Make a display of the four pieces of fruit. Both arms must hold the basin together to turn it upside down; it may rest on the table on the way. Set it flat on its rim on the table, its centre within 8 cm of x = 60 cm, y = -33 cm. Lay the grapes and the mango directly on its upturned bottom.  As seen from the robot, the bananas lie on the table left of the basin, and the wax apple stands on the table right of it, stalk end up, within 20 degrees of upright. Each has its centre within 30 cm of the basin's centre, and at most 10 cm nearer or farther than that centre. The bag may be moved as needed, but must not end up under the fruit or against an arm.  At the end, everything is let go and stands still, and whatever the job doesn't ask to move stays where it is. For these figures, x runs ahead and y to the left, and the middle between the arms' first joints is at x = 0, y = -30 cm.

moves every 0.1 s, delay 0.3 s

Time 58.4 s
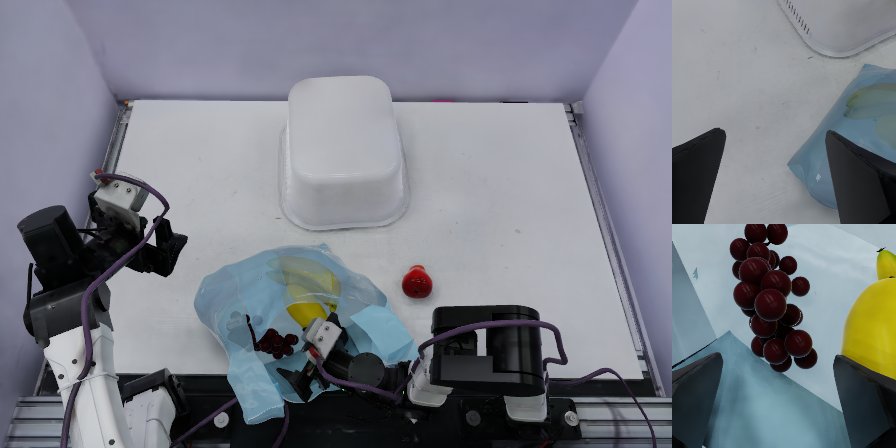C559 R475730322415519549550500587084 L428678358538538584591499459073

R497494499502498502500
R498496500
hold
hold
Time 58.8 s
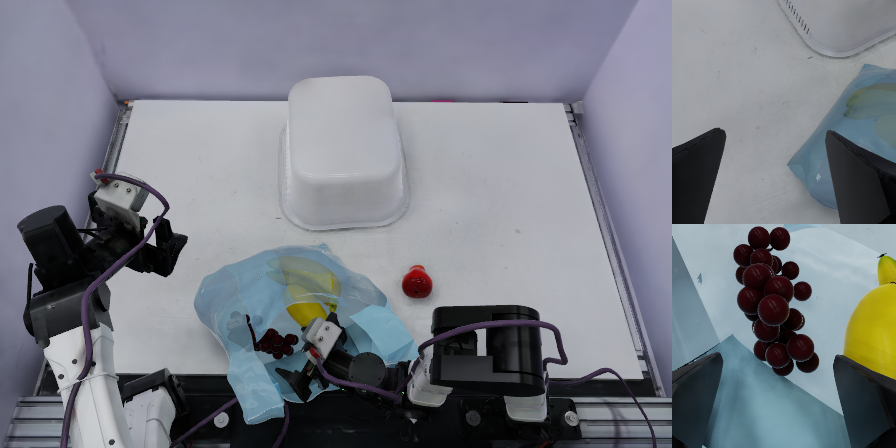C559 R475729322414518548549500587084 L428678358538538584591499459073

hold
hold
hold
R489506498501500501500
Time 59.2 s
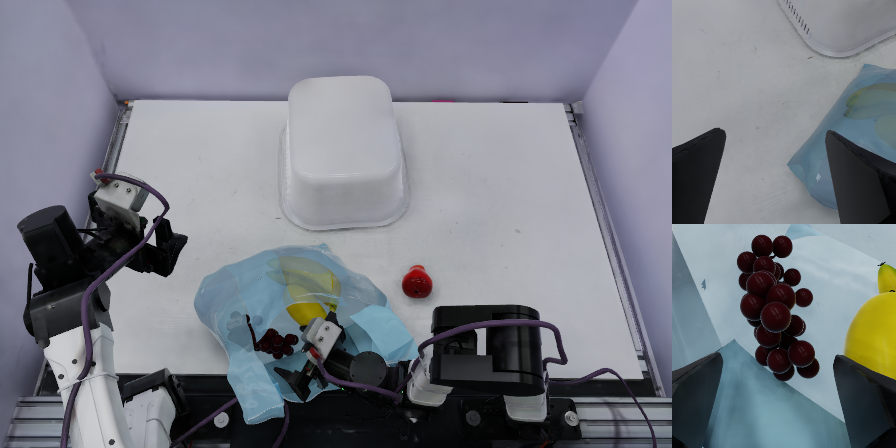C559 R474728322414516548548500588084 L428678358538538584591499459073

R478510496501499502500
R471512501
R473509505
R477502506
R481501507
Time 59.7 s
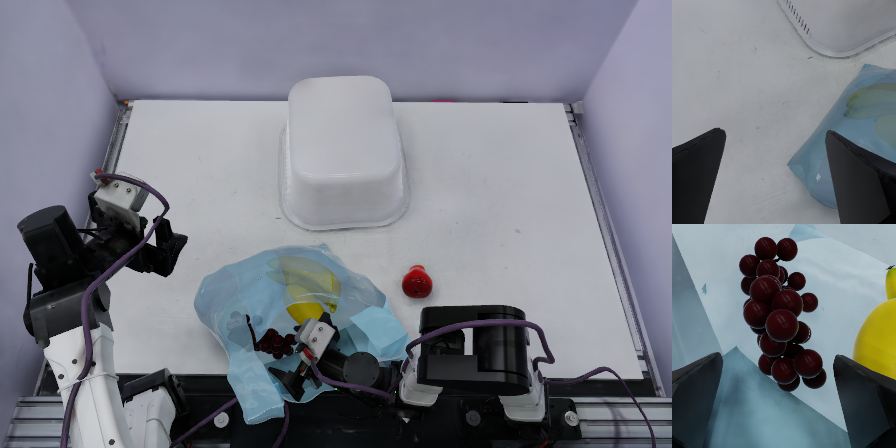C559 R470730323413516548548499588084 L428678358538538584591499459073

R486504507
R490507505
R496508503500499497500
R499509500500499496500
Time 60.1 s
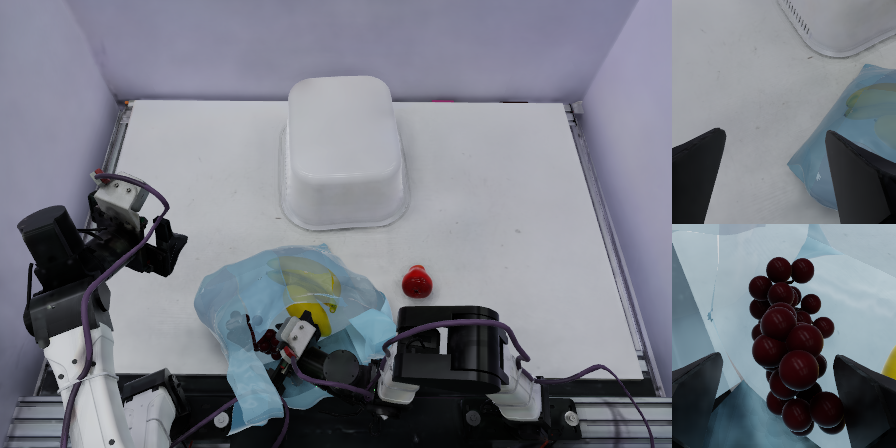C559 R462731324413512547548500588084 L428678358538538584591499459073

R501510496499499496483
R500510494499500496483
R499510493499500496487
R499510493499500496481
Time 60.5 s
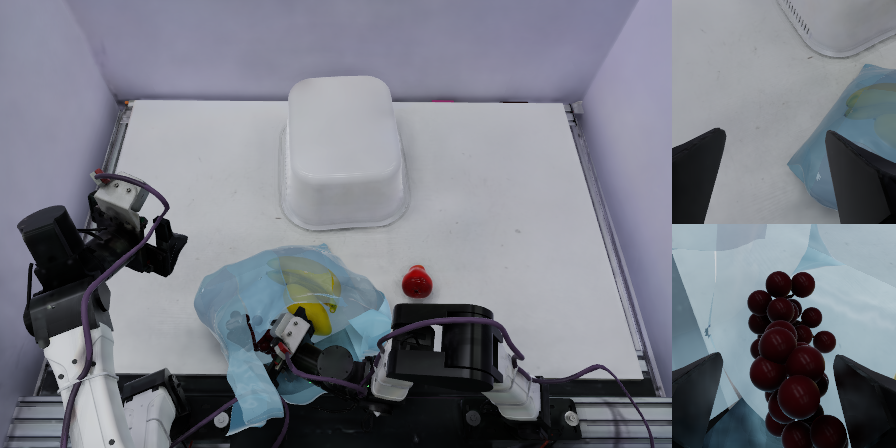C559 R460730326412511547547500588082 L428678358538538584591499459073

R498510490499500496482
R499510488499500496460
R499510488499500496460
R501511491499500495460
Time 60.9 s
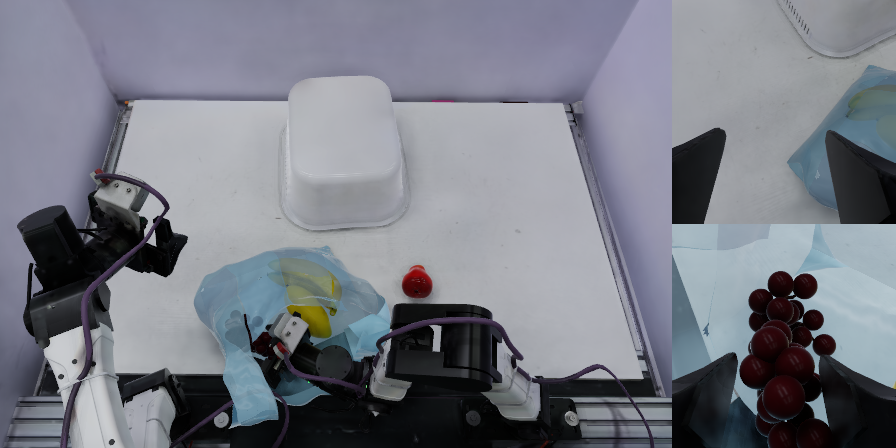C559 R459730326412510547547500588057 L428678358538538584591499459073

R503513493499500495465
R503513494498500495466
R503513494498500495466
R503513494498500495466
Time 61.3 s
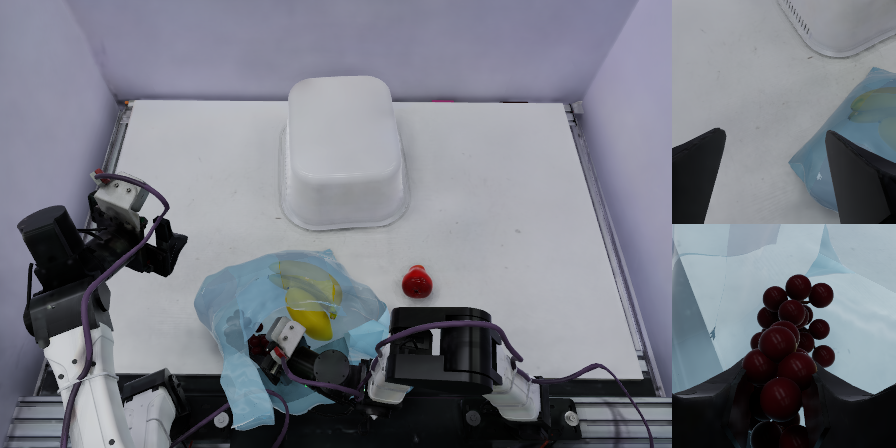C559 R458729324412510547547500588034 L428678358538538584591499459073

R503513495499500495490
R503513496499500495490
R503512497499500495490
R503512497499499495490
